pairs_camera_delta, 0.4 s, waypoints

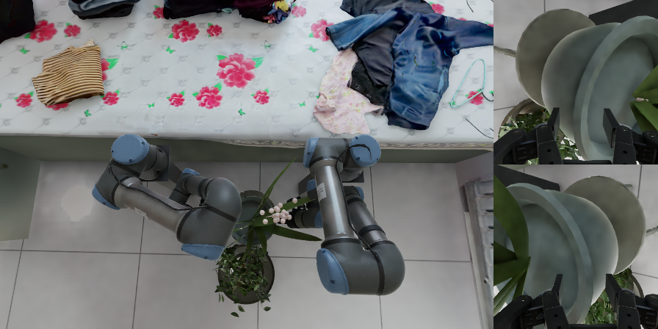R 138 270 1279, -55 19 82, 84 13 53, 50. L -89 268 1278, 54 20 82, 84 -12 -53, 50. Camera 1126, 1 -24 -97

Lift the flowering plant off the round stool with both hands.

R: position x=-4 y=+1 z=+7 rotation rx=+0.0 ry=-0.2 rz=+0.0 grip=-1 | L: position x=+4 y=+2 z=+7 rotation rx=-0.1 ry=+0.1 rz=+0.0 grip=-1
